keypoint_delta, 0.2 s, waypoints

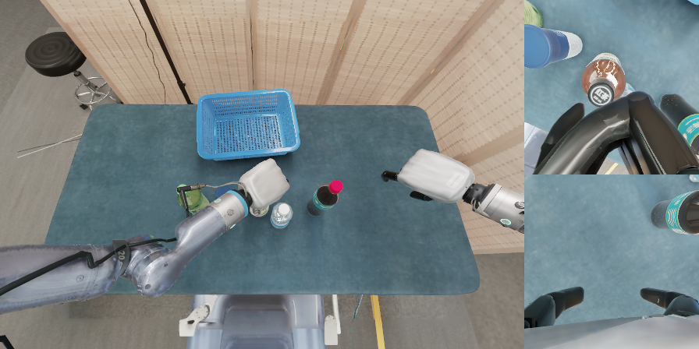R 335 489 171, 0 100 1, -83 0 56, 56, tips -12 93 120, -25 140 134, -27 83 82, -42 84 70, -57 82 62. L 8 529 173, 0 100 1, 86 0 51, 55, tips 18 90 123, 34 136 135, 32 80 80, 45 82 66, 61 82 59. Camera 740, 1 92 38, 100 -1 0

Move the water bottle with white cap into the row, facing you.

R501500500504500498495500504t500501499i500499500 L536506475509501498491501502t500501499i500500500
